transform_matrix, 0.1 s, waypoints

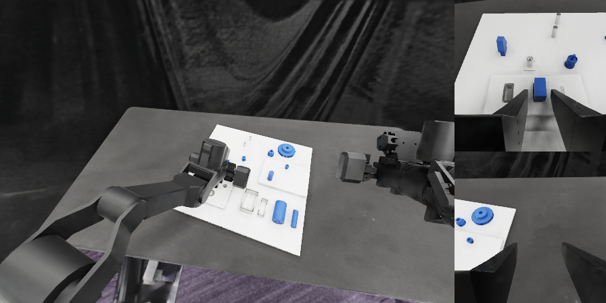R 438 -276 172, 75 -4 -66, -6 -100 0, 46. L 503 81 33, 75 -20 -63, -25 -97 0, 24. Camera 131 31 555, 63 7 -77, 10 -99 -1
right matrix: 0.656 -0.056 0.752 0.438 -0.036 -0.998 -0.043 -0.276 0.754 0.002 -0.657 0.172; gripper: 0.046
left matrix: 0.607 -0.250 0.754 0.503 -0.156 -0.968 -0.196 0.081 0.779 0.001 -0.627 0.033; gripper: 0.024

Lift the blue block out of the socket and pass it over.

right matrix: 0.657 -0.061 0.752 0.438 -0.038 -0.998 -0.048 -0.276 0.753 0.002 -0.658 0.171; gripper: 0.047
left matrix: 0.603 -0.245 0.759 0.506 -0.157 -0.969 -0.189 0.081 0.782 -0.005 -0.623 0.030; gripper: 0.000
